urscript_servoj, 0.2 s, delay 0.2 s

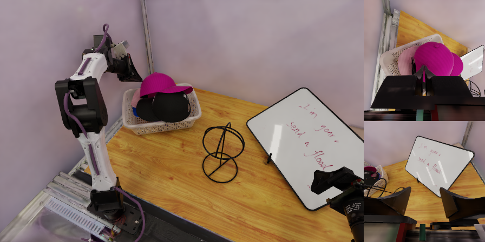R joints 6 28 30 -14 2 18, 262 -278 236, 98 6 -21, 0 -96 -29, 85. L joints 32 113 106 -40 39 -6, 474 469 223, 78 -25 -57, 11 -84 53, 0. Camera -121 -4 732, 62 28 -73, 41 -91 -1
servoj([0.1088, 0.4911, 0.5265, -0.2421, 0.0391, 0.3128]) # right
rq_move(0) # right
servoj([0.5542, 1.9697, 1.8508, -0.6978, 0.6735, -0.1020]) # left
rq_move(255) # left

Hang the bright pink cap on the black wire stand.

servoj([0.5620, 2.0197, 2.0614, -0.8673, 0.6748, -0.0881]) # left
rq_move(150) # left
